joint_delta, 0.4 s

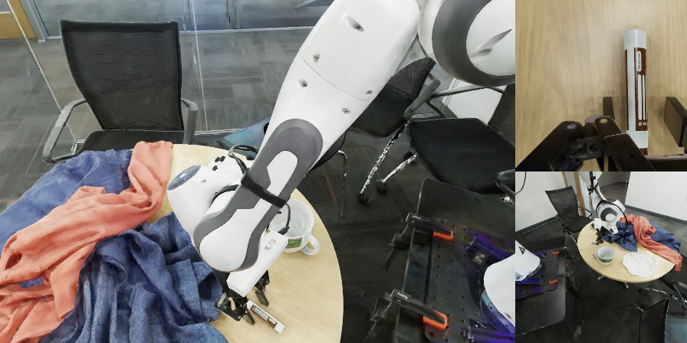R joints 3 51 14 -106 3 130 23, 464 196 16, -46 11 -88, 21 98 1, 45. Camera 349 462 723, 29 -65 -71, -91 -42 1

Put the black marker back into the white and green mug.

R509500493501496500502501
